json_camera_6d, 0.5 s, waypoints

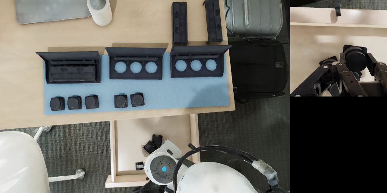R 30 265 939, -5 24 97, -100 7 -7, 40. Camera 793, 4 -7 -100
{"arm": {"position": [0.030, 0.265, 0.939], "rotation": [0.080, 0.970, -0.231, -0.996, 0.066, -0.066], "gripper": 0.040}}

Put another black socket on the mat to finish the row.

{"arm": {"position": [0.040, 0.159, 0.788], "rotation": [-0.493, 0.838, -0.234, -0.868, -0.493, 0.064], "gripper": 0.000}}
